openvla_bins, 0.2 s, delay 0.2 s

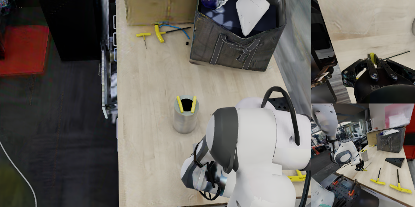R 235 257 1213, 3 40 92, 2 -92 39, 17. Camera 1197, -1 -56 -83

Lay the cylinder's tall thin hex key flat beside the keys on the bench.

128 132 131 128 128 128 0
